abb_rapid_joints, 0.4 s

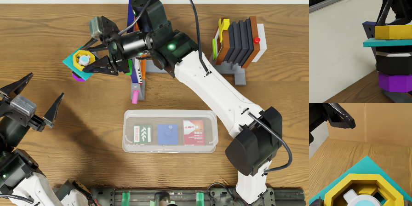R joints 38 115 109 -19 -62 -23, 322 187 344, -21 96 -20, 98 21 -3, 50. L joints 47 44 33 14 78 16, 254 282 332, 87 -50 0, -47 -82 -32, 75. Camera 22 31 890, 33 -1 -94, 0 -100 1
T_ROB_R: MoveAbsJ [38.1,114.7,109.3,-19.1,-62.2,-22.6], vmax, fine, tool0;
T_ROB_R: g_MoveTo 49.6;
T_ROB_L: MoveAbsJ [47.4,44.2,33.4,14.3,78.4,16.0], vmax, fine, tool0;
T_ROB_L: g_MoveTo 74.9;

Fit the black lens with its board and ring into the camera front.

T_ROB_R: MoveAbsJ [37.6,112.7,110.6,-18.6,-63.4,-21.9], vmax, fine, tool0;
T_ROB_R: g_MoveTo 37.6;
T_ROB_L: MoveAbsJ [41.0,41.9,31.0,18.6,74.7,11.6], vmax, fine, tool0;
T_ROB_L: g_MoveTo 75.4;
